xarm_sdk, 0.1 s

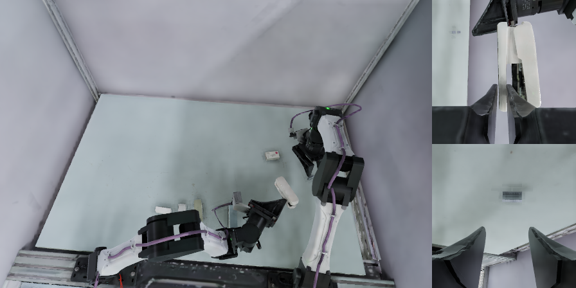R 397 -383 60, -16 -5 -99, 48 -87 -4, 50. L 240 -239 113, 88 -48 1, -1 1 100, 9. Camera -84 -28 938, 54 2 -84, 7 -100 2
right.set_servo_cartesian([396.8, -382.8, 60.3, -177.8, 9.6, 29.3])
right.set_gripper_position(484)
left.set_servo_cartesian([240.2, -238.8, 112.9, 89.5, 0.3, 61.3])
left.set_gripper_position(87)

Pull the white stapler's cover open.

right.set_servo_cartesian([373.9, -353.9, 135.2, -182.8, -2.8, 24.4])
right.set_gripper_position(490)
left.set_servo_cartesian([240.3, -238.5, 112.8, 89.4, 0.3, 61.2])
left.set_gripper_position(0)
